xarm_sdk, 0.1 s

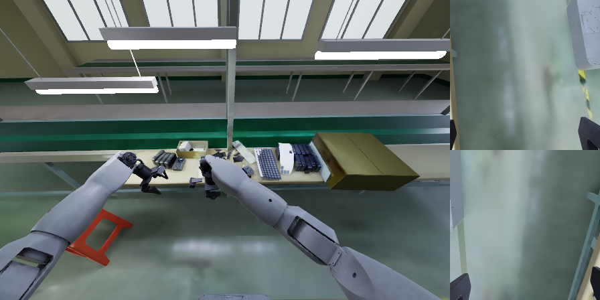R 553 126 168, 0 0 -100, 99 14 0, 89. L 573 385 184, -7 -53 -85, -99 13 0, 89. Base. Camera 157 62 834, 72 0 -69, 0 -100 0
right.set_servo_cartesian([552.9, 126.0, 167.6, 179.9, -0.2, 98.1])
right.set_gripper_position(844)
left.set_servo_cartesian([573.4, 384.6, 183.8, -179.8, -32.3, -97.5])
left.set_gripper_position(844)
base.move(0.0, 0.0, 0.0)

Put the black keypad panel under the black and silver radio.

right.set_servo_cartesian([552.9, 126.0, 167.6, 180.0, -0.3, 98.0])
left.set_servo_cartesian([573.4, 384.6, 183.8, -179.7, -32.3, -97.5])
left.set_gripper_position(843)
base.move(10.1, -0.5, 0.0)
